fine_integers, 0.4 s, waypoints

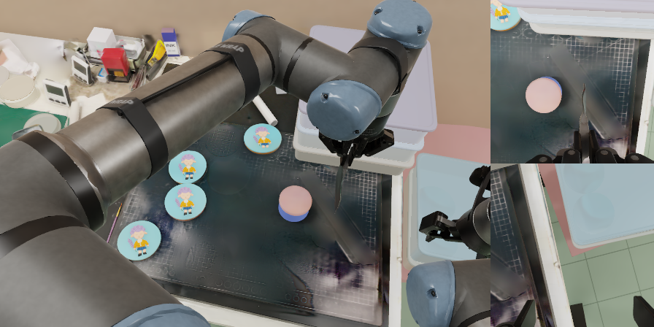R 350 -298 165, 18 -3 -98, -17 -99 0, 88. L 442 -74 240, 0 0 -100, 12 -99 0, 10. Camera -6 10 875, 52 13 -85, 25 -97 0
34956,-29820,16462,31065,-2622,2777,8759,44203,-7405,24037,-31340,-1947,49,991

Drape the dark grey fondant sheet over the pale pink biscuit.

34975,-29815,16475,31063,-2633,2778,8760,44178,-7287,22284,-31344,-1957,46,966
